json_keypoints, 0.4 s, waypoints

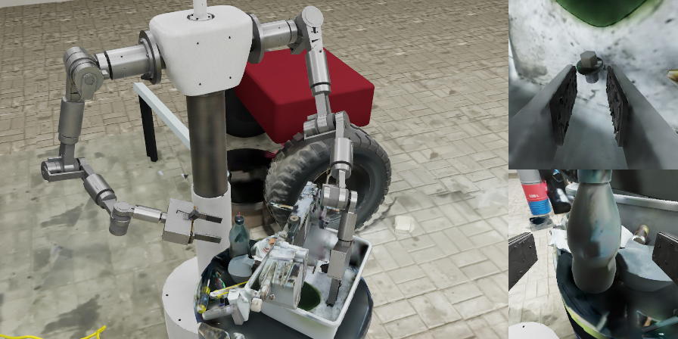R 350 -127 133, 44 85 -29, 89 -45 0, 91. L 703 99 33, 29 -34 -90, -59 67 -45, 22. Camera 1541 -624 1254, -73 39 -57, 47 88 0
{"right": {"points": [298.3, -229.5, 168.4, 301.2, -102.2, 133.0, 399.8, -152.6, 133.2]}, "left": {"points": [668.1, 139.4, 140.1, 691.1, 113.1, 23.4, 715.6, 85.2, 41.9]}}

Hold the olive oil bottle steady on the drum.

{"right": {"points": [309.6, -200.1, 150.0, 312.7, -72.3, 115.7, 412.0, -123.4, 116.0]}, "left": {"points": [668.1, 141.2, 185.5, 691.6, 115.1, 69.0, 715.5, 88.1, 86.8]}}
